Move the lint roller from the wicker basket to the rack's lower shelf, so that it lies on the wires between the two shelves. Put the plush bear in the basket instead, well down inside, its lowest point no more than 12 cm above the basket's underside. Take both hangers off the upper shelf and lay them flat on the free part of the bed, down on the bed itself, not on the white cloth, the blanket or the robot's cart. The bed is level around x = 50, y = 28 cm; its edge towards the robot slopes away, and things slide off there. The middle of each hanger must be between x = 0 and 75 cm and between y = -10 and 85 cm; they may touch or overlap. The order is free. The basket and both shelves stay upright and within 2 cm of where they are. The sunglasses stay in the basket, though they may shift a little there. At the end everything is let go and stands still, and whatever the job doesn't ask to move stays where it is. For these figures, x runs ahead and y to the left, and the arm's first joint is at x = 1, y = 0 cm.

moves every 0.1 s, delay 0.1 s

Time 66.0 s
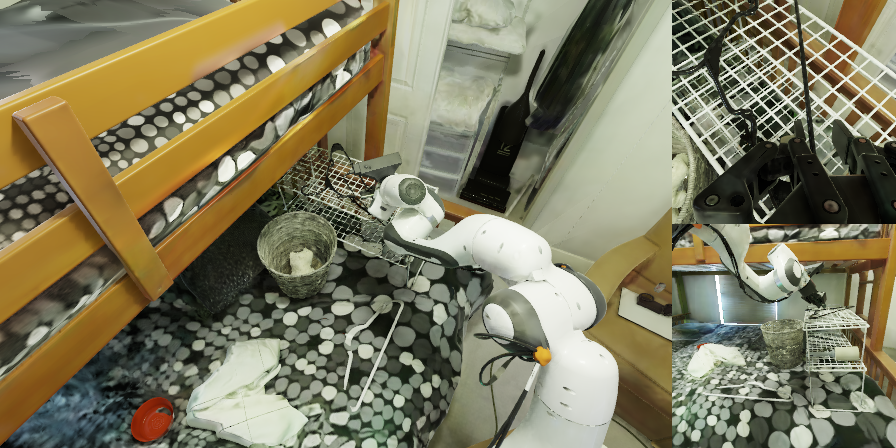C548 R530703470481565574595492531030e593642322

R494526522e501526525
R495522517e502522520
R497512512501501500470
R500504508500502501470
R500500500500500500500
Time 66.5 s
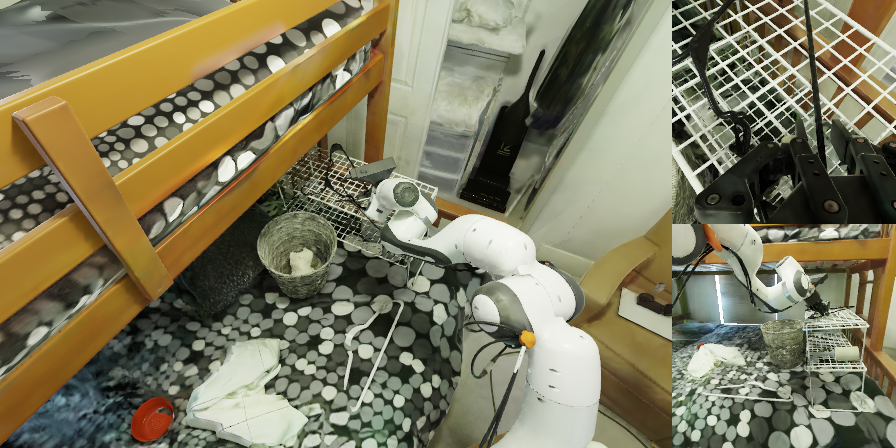C548 R528712476480565573594492533022e592650330

R500500500500500500510
R500500499500500500520
R500500499500500500521
R500500499500500500515
R500500499500500500506
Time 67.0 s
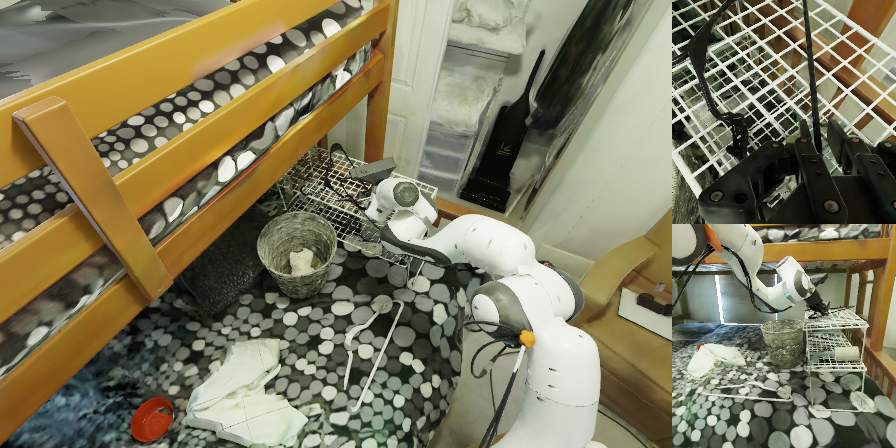C548 R528712476480565573594492533024e592650330

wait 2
R500499499
R500498499
R500498499500500500473
R501498499500500500473
R501498499500500500475
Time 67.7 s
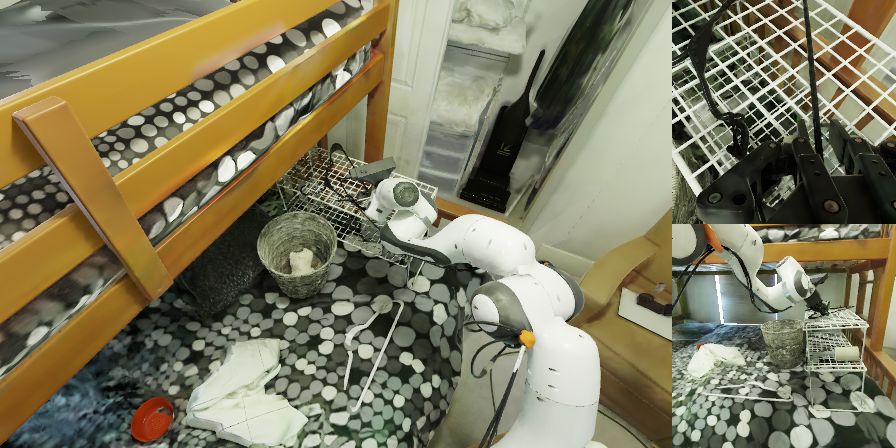C548 R528712476480565573594492533020e592650330

R501498499500500500486
R501498499500500500494
R501498499500500500494
R501498499500500500494
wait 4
R500490497
R500481494
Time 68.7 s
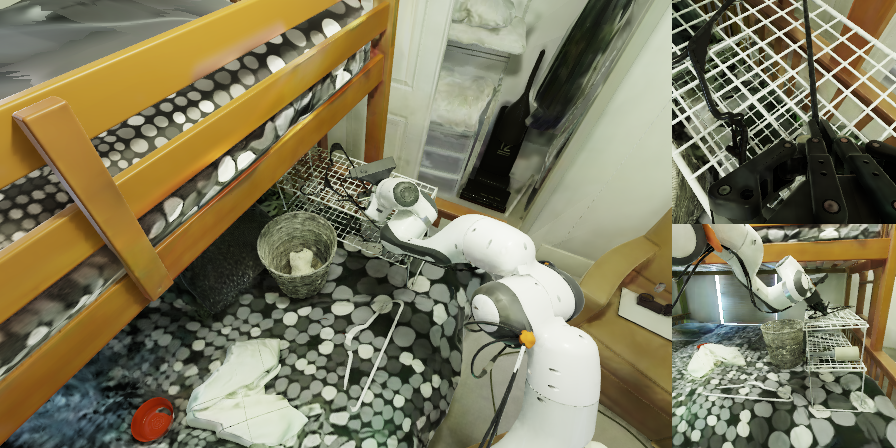C548 R528712476480565574594492534006e592650330

R500473491
R500468488e512486488
R501478489e511488491
R503489491
R505500494
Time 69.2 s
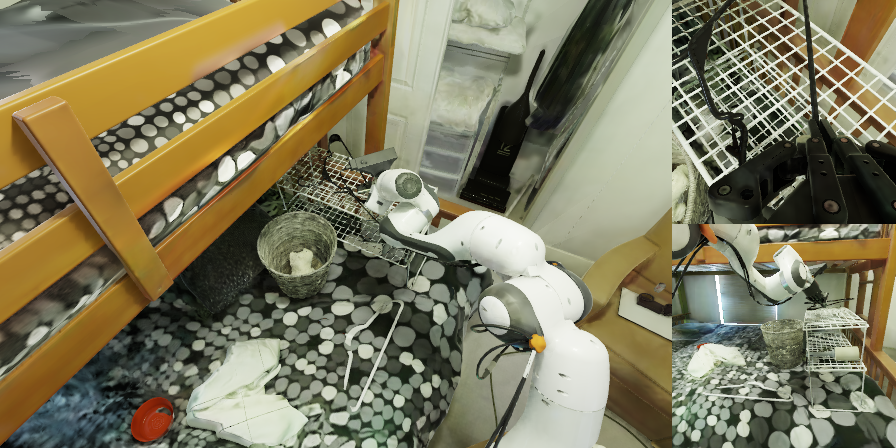C548 R527701475478563574594493534006e594647327

R504507495
R503508495
R502505496
R501501498
R501498499
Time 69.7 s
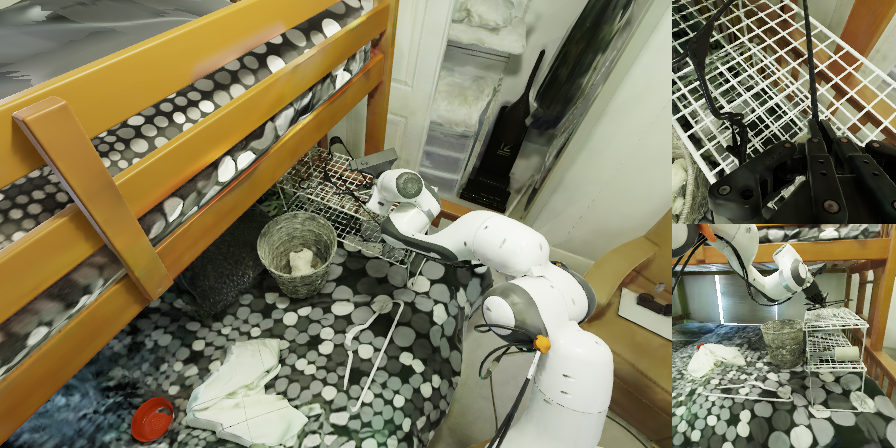C548 R528702474479565573594491534006e595646327

R501498499
R501498500
hold
hold
hold
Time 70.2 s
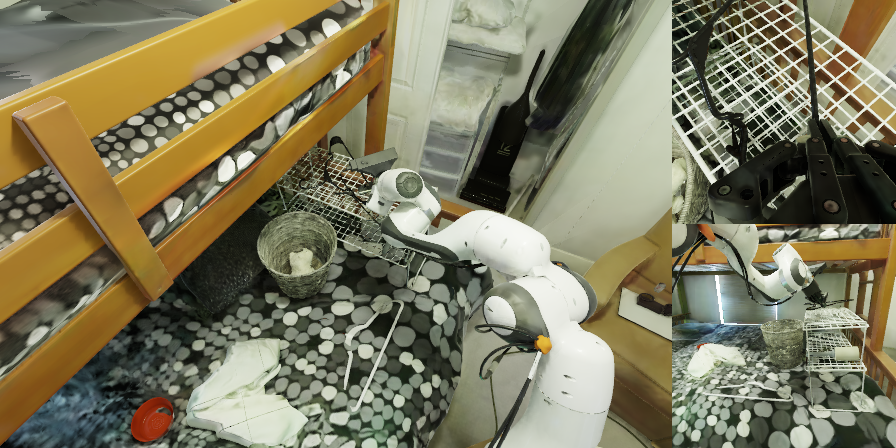C548 R528702474479565573594491534006e595646327

hold
hold
R498502486501502500494
R495504473502504500494
R493505460503505501494
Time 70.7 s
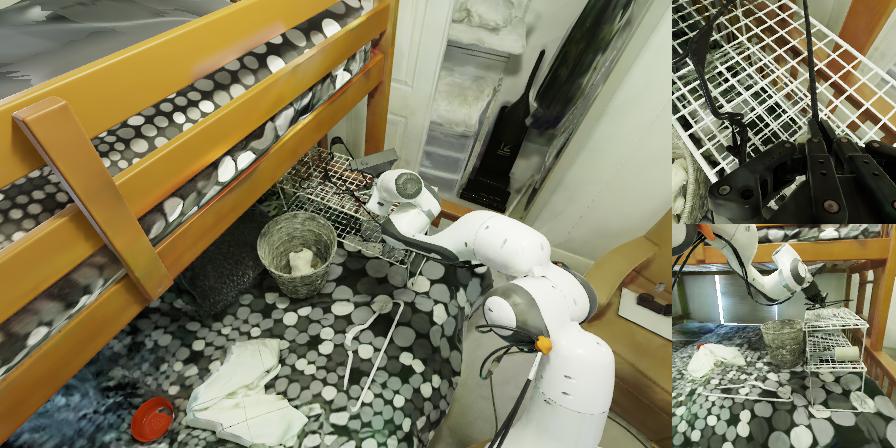C548 R528702472481565574594492532006e595645325

R491504452504505501494
R492503447505506502494
R495501459504504502494
R496501458504504502494
R495501457504504502494
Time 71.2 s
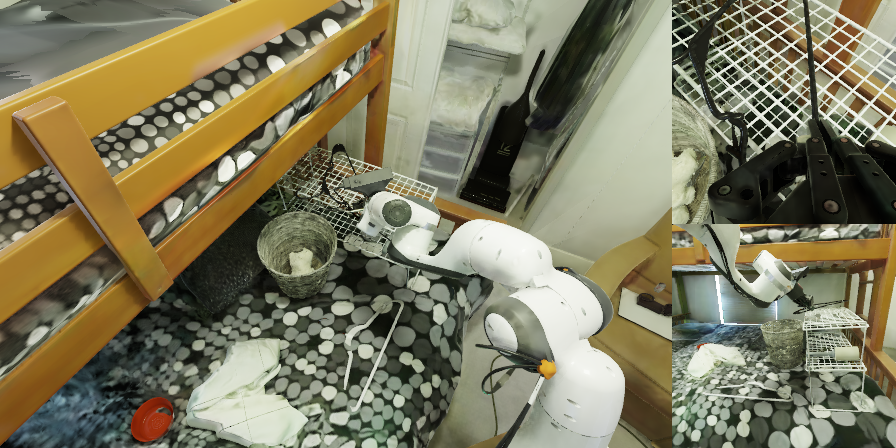C548 R525705458486561578596490525006e591637315

R493503453504504503494
R492503460503503503494
R492503459503503503494
R493503458503504502494
R492504453504505502494
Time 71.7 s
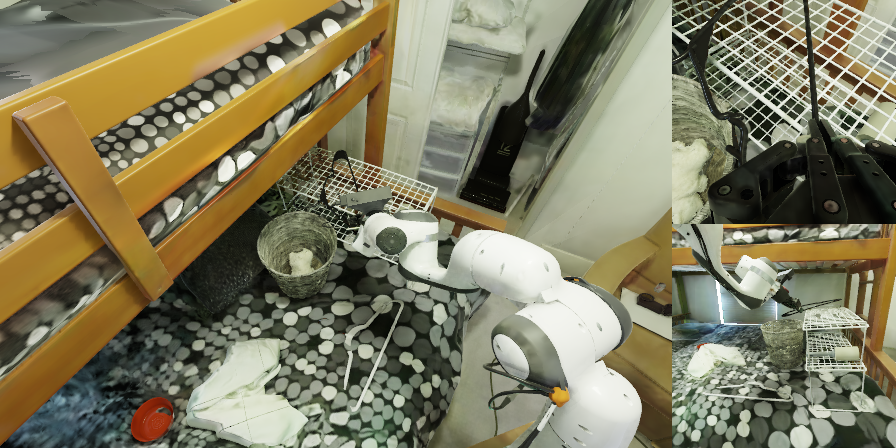C548 R523707443489557582598491519006e589631305

R493502461503504501494
R493501459504504501494
R493501458504504501494
R492503453505505502494
R492503461503503502494
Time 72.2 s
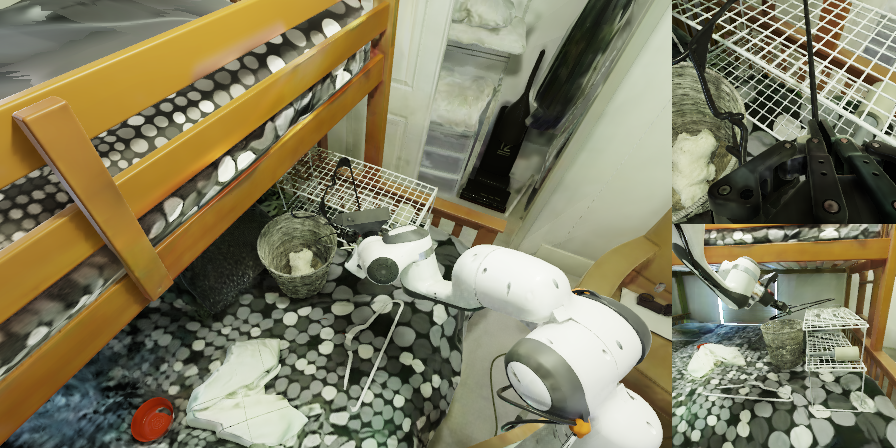C548 R521709429494553585599492512006e589627296

R491503459503503502494
R491504458504503502494
R490505454504504502494
R491504461503503501494
R490505460503503501494
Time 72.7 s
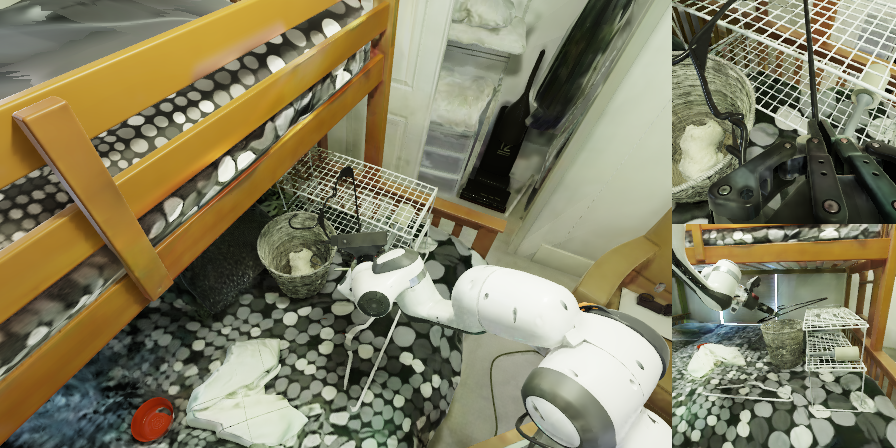C548 R519711414498548587600494505006e590624287

R491507459503503502494
R490511455503504502494
R491509463502502502494
R490511463502502502494
R491513462501503502494
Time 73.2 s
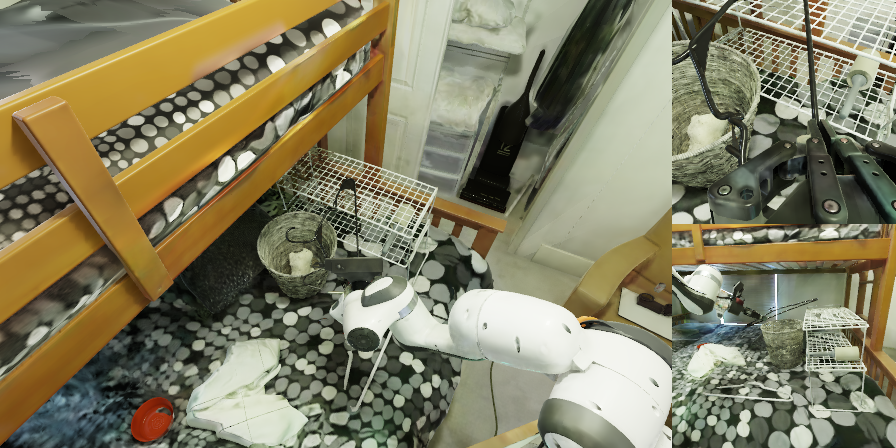C548 R517715400502545589600496500006e590623280

R490516458501504502494
R490514465500503502494
R490517463499503502494
R491519463498504503494
R490523459498504503494
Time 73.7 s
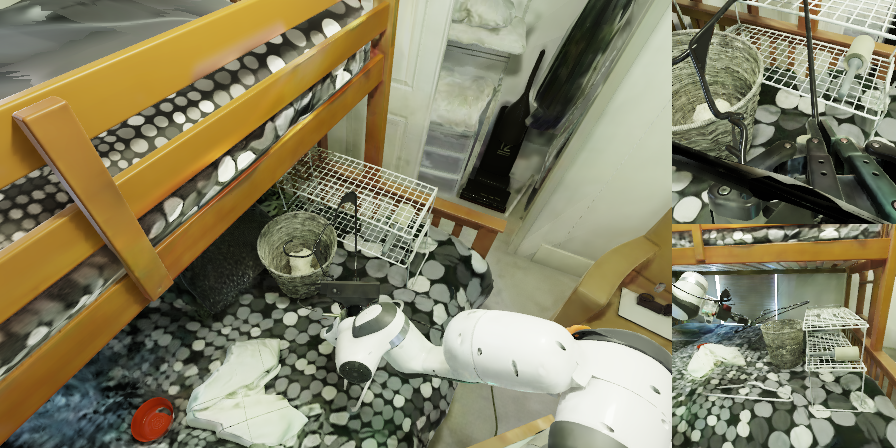C548 R514720387505542591600498496006e590623276

R491519466498503502494
R490522466497503502494
R489526466497504502494
R488532463496505502494
R488529470496504502494
